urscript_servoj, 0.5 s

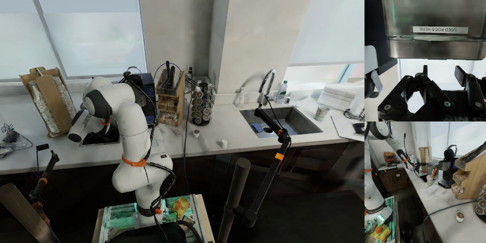R joints 19 18 23 -122 -128 119 143, 632 358 231, 100 -4 -8, 4 100 0, 56. Camera -516 -86 915, 79 -12 -59, -15 -99 0
servoj([0.3380, 0.3124, 0.3987, -2.1220, -2.2410, 2.0685, 2.4931])
rq_move(93)

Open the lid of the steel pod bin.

servoj([0.3231, 0.3151, 0.4064, -2.1203, -2.2542, 2.0723, 2.4950])
